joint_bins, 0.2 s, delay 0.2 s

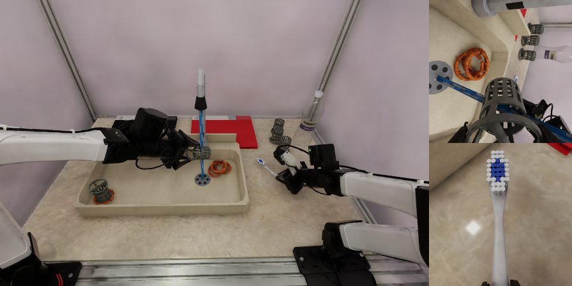R joints 4 59 18 -5 -21 -29, 262 -321 56, 62 40 -68, 62 -78 11, 12. L joints -53 98 67 -3 5 -86, 287 -8 173, 43 -72 -55, 28 -47 84, 56. Camera -199 -35 638, 75 -7 -66, -7 -100 2

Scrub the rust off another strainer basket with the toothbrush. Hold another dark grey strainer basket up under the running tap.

129 126 129 129 130 129 0 128 128 128 128 128 128 44
